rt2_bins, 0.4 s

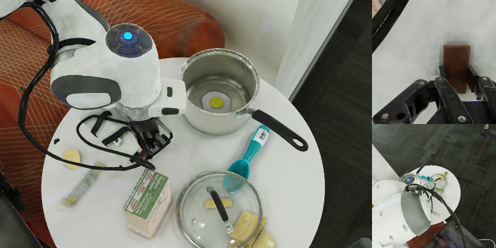R 492 -236 14, 0 0 -100, -7 100 0, 32. Camera 253 -644 875, 34 39 -86, 75 -66 0

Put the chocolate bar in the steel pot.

0 128 128 138 128 128 128 255
